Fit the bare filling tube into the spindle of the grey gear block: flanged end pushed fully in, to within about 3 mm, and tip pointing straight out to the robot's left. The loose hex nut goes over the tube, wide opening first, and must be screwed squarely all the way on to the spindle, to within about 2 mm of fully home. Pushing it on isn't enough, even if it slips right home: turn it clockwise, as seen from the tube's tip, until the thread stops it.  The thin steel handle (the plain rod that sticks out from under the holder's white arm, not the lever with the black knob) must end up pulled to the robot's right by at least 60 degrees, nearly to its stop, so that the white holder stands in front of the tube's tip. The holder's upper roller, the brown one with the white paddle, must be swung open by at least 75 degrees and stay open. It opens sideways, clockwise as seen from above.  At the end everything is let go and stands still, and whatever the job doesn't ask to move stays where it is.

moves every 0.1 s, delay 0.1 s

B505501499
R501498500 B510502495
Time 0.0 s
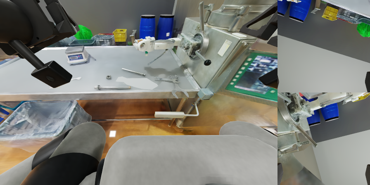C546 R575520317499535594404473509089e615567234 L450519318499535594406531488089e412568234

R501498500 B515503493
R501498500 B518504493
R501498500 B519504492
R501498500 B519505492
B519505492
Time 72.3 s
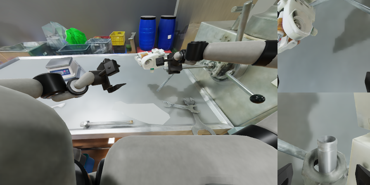C546 R551578378497581559498441581067e605525285 L481563339569535564532564431088e418508238

R501508506e494489505
R500506506
R498502507
R501504505
R502504502500500500460e497495502
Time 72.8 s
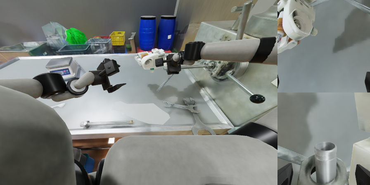C546 R551581380497581559498441581067e604522286 L481563339569535564532564431088e418508238

R501503501499500500460e497494501
R501500501500501500460
R498498501500500500460
R500501501500500500460
R500502500500500500460
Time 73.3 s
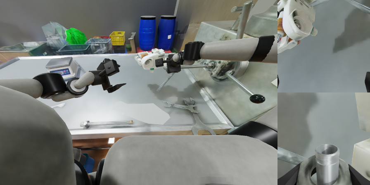C546 R551581380497581559498441581046e602520287 L481563339569535564532564431088e418508238

R501502500
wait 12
R506499500499504493490
R513497500499507486490
R514495500499509483490
R514495499498509483490
R519497499497506487490
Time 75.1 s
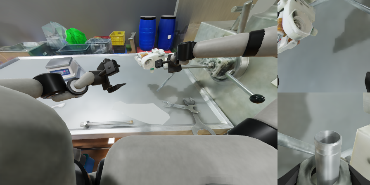C546 R556581380517580557496443582046e597516290 L481563339569535564532564431088e418508238

R524497500496503492490
R530496501495502497490
R531495501495501499490
R531495500495500500490
R531496499494500500490e515500487
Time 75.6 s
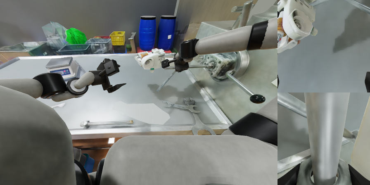C546 R570580381529582550495450586046e596510289 L481563339569535564532564431088e418508238

R531495500493500500490e514501488
R532496500494500500490
R533496501494501500490
R532496501494501501490
R519496501497500500490
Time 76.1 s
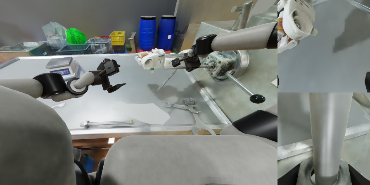C546 R586580381529587540494460591046e601509284 L481563339569535564532564431088e418508238

R517497500497500500490
R518497500496500500490
R522498500496501500490
R513497501
R508498500498500500490
